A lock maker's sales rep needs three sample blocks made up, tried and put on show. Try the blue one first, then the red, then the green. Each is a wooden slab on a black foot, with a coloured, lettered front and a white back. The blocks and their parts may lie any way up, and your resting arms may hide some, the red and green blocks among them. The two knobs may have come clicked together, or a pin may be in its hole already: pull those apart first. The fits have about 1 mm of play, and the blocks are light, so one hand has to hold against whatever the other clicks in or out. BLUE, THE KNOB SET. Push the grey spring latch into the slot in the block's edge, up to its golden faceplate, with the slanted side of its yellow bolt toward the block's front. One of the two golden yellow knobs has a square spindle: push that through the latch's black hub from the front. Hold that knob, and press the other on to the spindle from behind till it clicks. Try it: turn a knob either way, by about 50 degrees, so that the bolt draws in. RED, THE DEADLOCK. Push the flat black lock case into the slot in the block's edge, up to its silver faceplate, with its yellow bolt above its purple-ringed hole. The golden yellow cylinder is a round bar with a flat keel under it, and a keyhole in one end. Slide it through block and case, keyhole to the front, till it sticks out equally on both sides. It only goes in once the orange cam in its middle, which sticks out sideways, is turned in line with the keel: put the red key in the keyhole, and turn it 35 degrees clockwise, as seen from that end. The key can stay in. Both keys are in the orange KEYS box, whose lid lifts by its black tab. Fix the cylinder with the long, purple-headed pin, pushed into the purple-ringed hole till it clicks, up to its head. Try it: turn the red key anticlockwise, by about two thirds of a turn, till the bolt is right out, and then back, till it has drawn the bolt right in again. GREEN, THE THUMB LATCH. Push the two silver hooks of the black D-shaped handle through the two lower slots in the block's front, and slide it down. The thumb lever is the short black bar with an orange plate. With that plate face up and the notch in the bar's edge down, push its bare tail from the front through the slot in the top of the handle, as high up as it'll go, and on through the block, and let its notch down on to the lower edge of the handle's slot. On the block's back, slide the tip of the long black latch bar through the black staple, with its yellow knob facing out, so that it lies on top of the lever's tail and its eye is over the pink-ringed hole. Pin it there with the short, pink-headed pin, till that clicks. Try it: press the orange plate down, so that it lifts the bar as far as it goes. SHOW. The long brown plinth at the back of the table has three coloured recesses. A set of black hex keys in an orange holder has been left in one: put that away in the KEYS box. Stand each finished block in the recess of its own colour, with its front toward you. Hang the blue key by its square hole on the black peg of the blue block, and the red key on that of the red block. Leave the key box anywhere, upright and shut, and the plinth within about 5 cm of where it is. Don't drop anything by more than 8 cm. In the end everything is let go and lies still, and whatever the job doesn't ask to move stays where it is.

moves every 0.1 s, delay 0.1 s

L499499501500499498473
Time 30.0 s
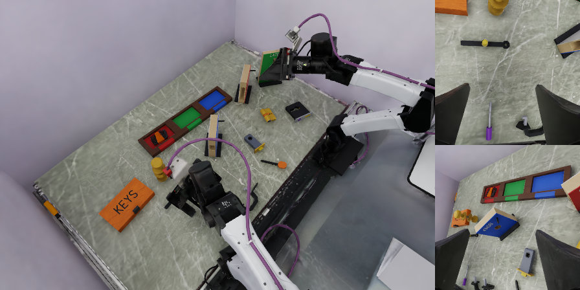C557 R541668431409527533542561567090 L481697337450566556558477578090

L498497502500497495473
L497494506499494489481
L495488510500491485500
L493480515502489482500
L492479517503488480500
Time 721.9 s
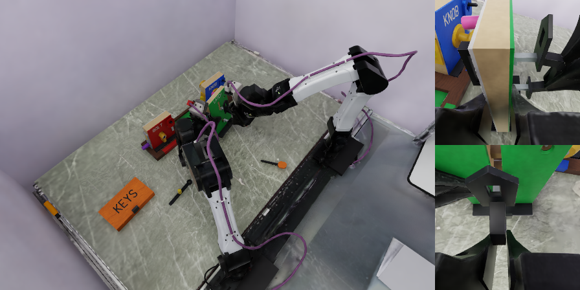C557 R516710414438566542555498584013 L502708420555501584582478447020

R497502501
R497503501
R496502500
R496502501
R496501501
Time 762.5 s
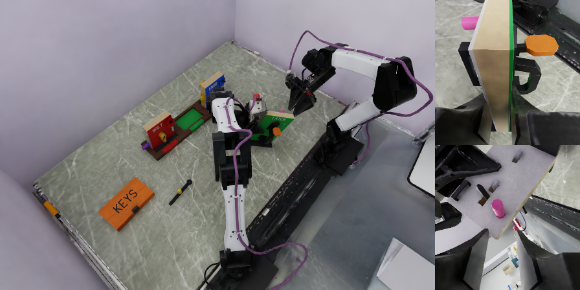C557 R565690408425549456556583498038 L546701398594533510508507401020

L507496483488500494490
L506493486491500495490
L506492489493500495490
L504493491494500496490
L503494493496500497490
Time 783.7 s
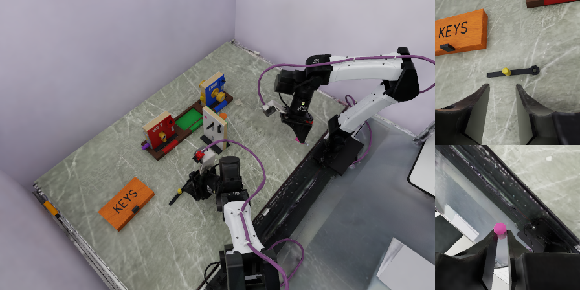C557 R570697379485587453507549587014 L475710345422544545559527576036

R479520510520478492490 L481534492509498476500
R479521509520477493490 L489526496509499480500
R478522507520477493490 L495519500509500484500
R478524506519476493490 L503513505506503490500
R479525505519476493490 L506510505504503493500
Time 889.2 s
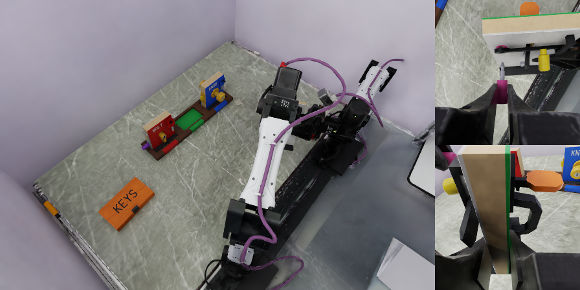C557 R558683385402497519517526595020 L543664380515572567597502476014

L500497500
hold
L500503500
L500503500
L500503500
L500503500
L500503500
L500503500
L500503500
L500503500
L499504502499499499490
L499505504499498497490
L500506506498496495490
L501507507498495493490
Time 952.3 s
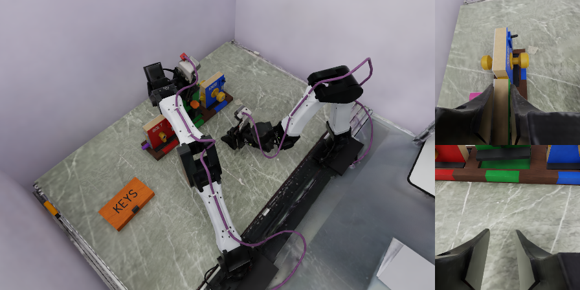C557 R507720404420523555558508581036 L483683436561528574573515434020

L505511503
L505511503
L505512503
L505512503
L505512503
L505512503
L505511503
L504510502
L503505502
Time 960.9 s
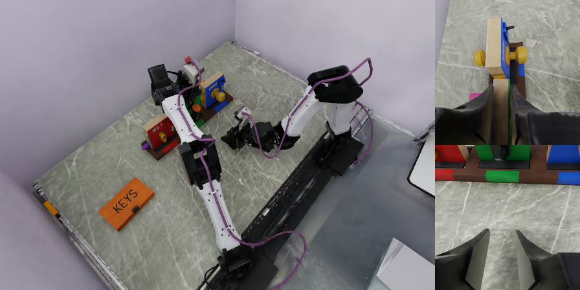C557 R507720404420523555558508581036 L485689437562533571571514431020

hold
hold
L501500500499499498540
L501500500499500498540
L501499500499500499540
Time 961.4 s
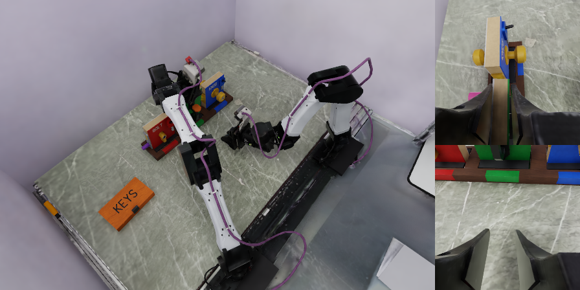C557 R507720404420523555558508581036 L486690436562535571572511432040

L498496504504501502524
L497497506505501503520
L496499506505501503512
L497499506505501503500
L497499505505501502500
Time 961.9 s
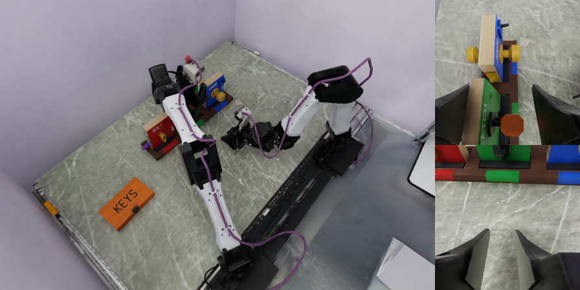C557 R507720404420523555558508581036 L487690435562536570573507432080

L497500504504501502500
L498502502
L499504501
L499505500
L499505499
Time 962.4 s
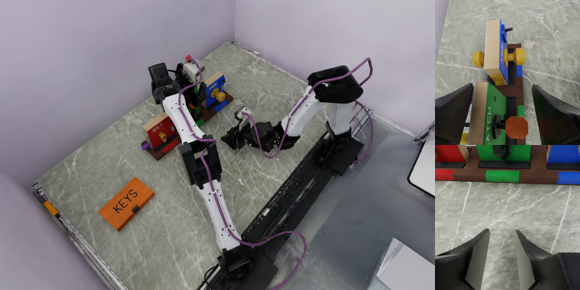C557 R507720404420523555558508581036 L486688437562533571572512432080

L499505499
L499505499
L499504499
L500503499
L500502499
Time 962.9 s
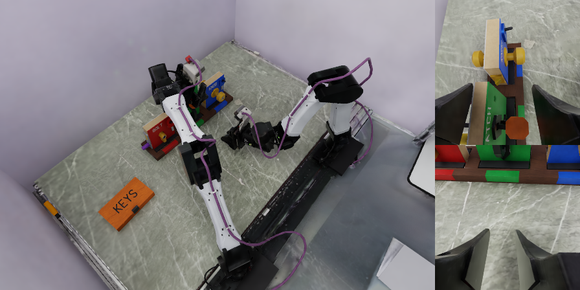C557 R507720404420523555558508581036 L486689437562534571572512431080

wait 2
L498499499
L496498498500499499500
L496493499501499497500
L498487500503499496500
L497480500505499495500
L496473499506499495500
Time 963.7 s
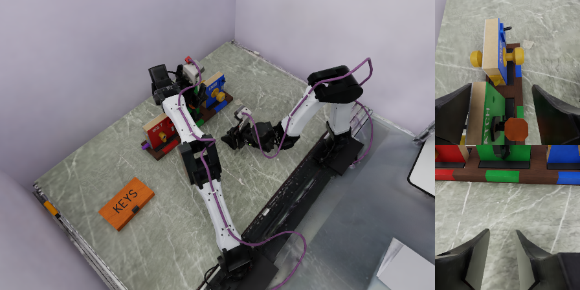C557 R507720404420523555558508581036 L486690437563533570572510431080

L496461497508499495500
L497451496510499495500
L502447489510499496500
L506442485510499497500
L514441477510500499500
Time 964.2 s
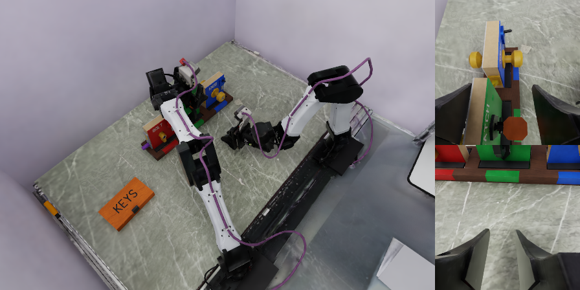C557 R507720404420523555558508581036 L486689436565526571573505432080

L519441472510500500500
L523449464509500501500
L524453461509500501500
L517460471508500502500
L514465474506497503500
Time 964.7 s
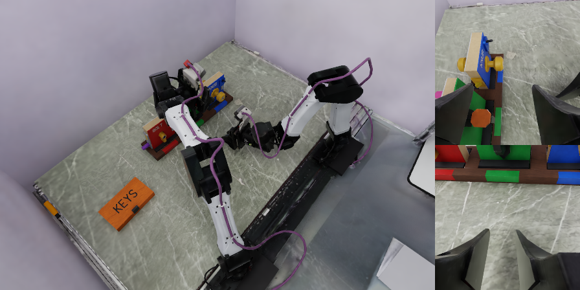C557 R507720404420523555558508581036 L492679423565522572573505432080

L513470474504494503500
L511477471499488502500
L506473474497482503500
L499470480497477504500
L495474481496473504500
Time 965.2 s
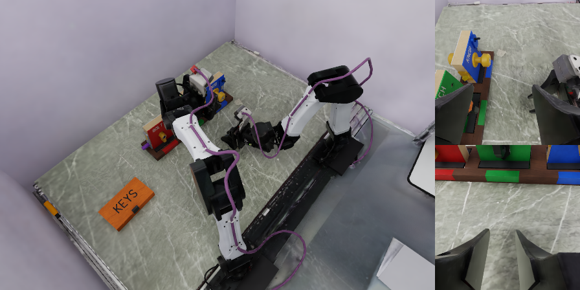C557 R507720404420523555558508581036 L497675413560524576578504438080

L490481479494471503500
L487485478494469502500
L484486476495468502500
L483488473495467501500
L482488471497467501500
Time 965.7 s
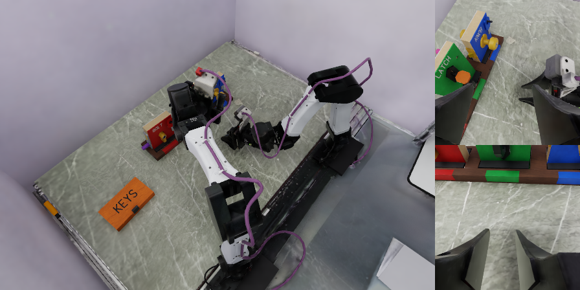C557 R507720404420523555558508581036 L496672403536534587592501462080

L481488469498467500500
L480490468499467500500
L480491470500469500500
L481491476501474500500
L483492479502477500500
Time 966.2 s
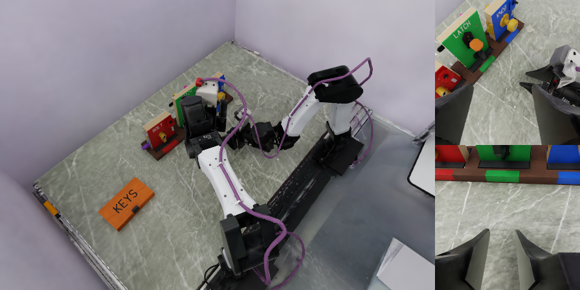C557 R507720404420523555558508581036 L493671391507538592600500492080

L484493482502480500500
L487494483502482500500
L488491486503484500500
L490490487503486501500
L491490490503488501500
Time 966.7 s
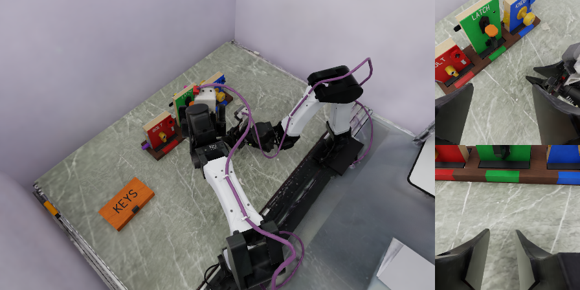C557 R507720404420523555558508581036 L489672385492540591600499509080

L492491490503489501500
L492492489503489501500
L492492488503489500500
L493491491504491501500
L494490494504492501500
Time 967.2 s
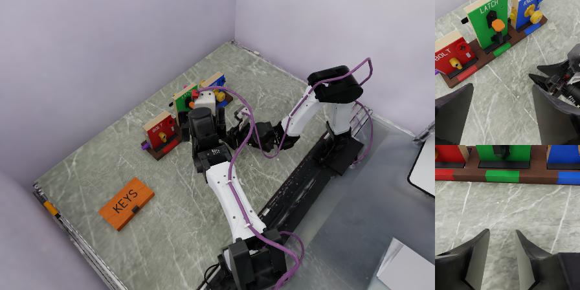C557 R507720404420523555558508581036 L488673382486540591599499516080

L494490496503493501500
L495489497504494501500
L495489497504495501500
L495488497504495502500
L496489498504496502500
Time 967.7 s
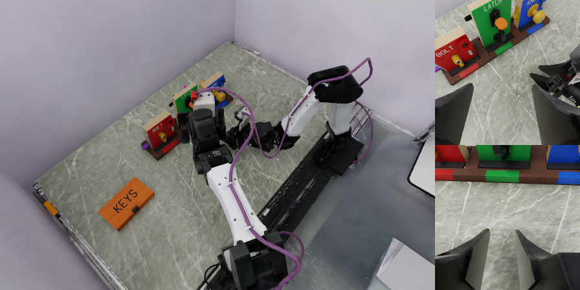C557 R507720404420523555558508581036 L488673381483540590598499519080

L497492499503497501500
L498496501
L498499502
hold
hold
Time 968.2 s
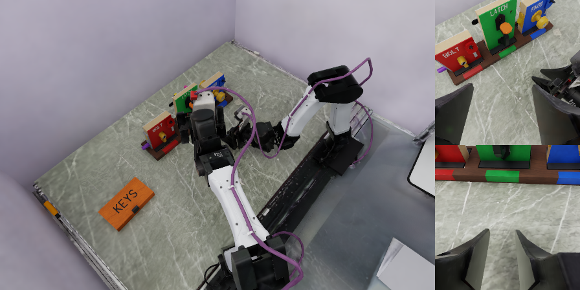C557 R507720404420523555558508581036 L487670381480537591598499522080

hold
hold
hold
hold
hold
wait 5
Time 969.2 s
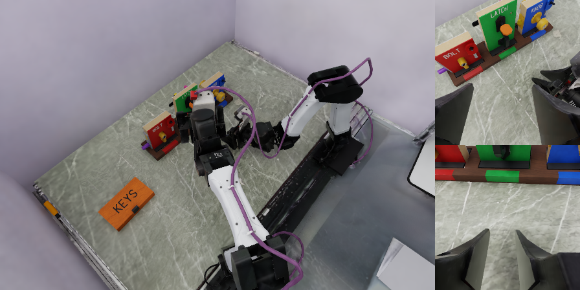C557 R507720404420523555558508581036 L487670381480537591598499522080

hold
hold
hold
hold
hold
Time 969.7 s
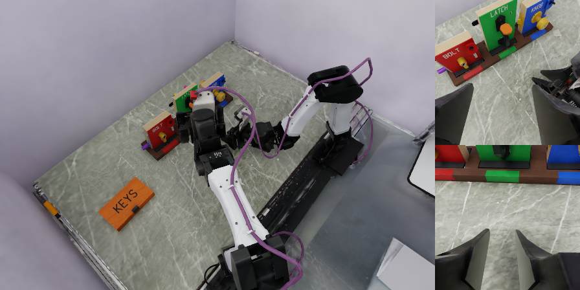C557 R507720404420523555558508581036 L487670381480537591598499522080

done
